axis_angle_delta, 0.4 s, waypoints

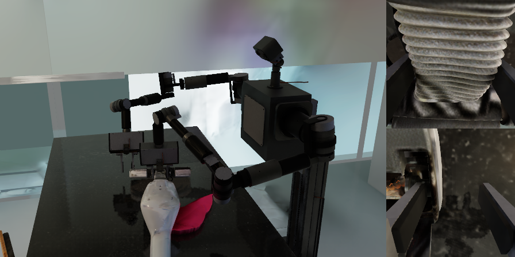R 710 -68 49, 7 47 -88, 99 -15 0, 36. L 588 63 67, -6 -28 -96, 99 -16 -1, 47. Base. Head 0 40. Camera 826 1521 812, -24 -91 -34, -97 25 0

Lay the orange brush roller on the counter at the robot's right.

right position: -0.7 0.5 -0.5; rotation: 0.19 -0.98 -0.08 0.1; gripper: 3.5
left position: 0.0 -0.2 0.0; rotation: 0.17 -0.95 -0.26 0.2; gripper: 3.6
base: 0.0 0.0 0.0
